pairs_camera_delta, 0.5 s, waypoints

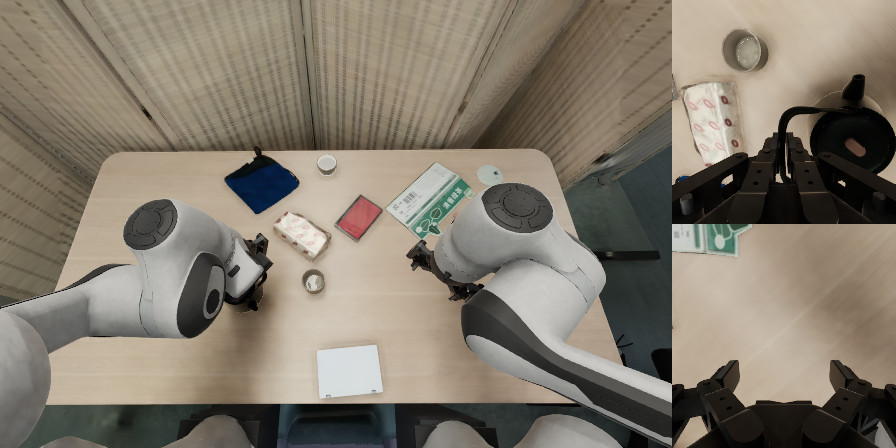R 203 118 637, 1 42 91, 74 61 -29, 85. L -177 91 682, 15 28 95, -67 73 -11, 7. Camera 781, -1 -42 -91

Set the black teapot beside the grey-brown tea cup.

R: position x=+0 y=+0 z=+0 rotation rx=-0.1 ry=-0.1 rz=+0.0 | L: position x=+48 y=+3 z=+7 rotation rx=-0.3 ry=-0.4 rz=-0.3 grip=-7
